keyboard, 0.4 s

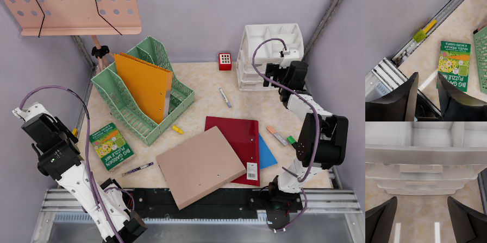R 372 763 661, 1 36 93, 100 -2 0, 83. L -424 650 313, -57 58 59, 72 0 70, 30. Camera 937, -4 87 50, 100 4 0

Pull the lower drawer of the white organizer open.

R> a5 f48 s15 i4 x36 L> x1
